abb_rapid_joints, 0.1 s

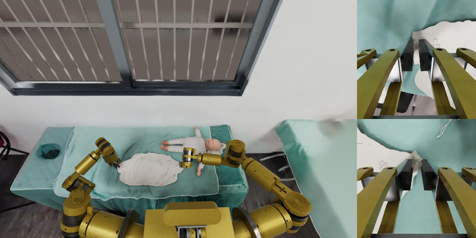R joints -20 102 5 -52 46 83 83, 443 -34 27, 38 -1 -93, -2 -100 1, 14. L joints 43 49 -49 -88 -56 105 -64, 443 497 35, 0 1 -100, 33 -94 0, 8. Camera -87 47 1286, 62 -3 -78, -3 -100 1
T_ROB_R: MoveAbsJ [-20.3,101.9,5.0,-52.1,46.4,83.1,82.6], vmax, fine, tool0;
T_ROB_R: g_MoveTo 13.9;
T_ROB_L: MoveAbsJ [42.9,48.9,-48.9,-87.6,-56.2,104.9,-63.7], vmax, fine, tool0;
T_ROB_L: g_MoveTo 8.5;

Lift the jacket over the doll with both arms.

T_ROB_R: g_MoveTo 0.0;
T_ROB_L: g_MoveTo 0.0;
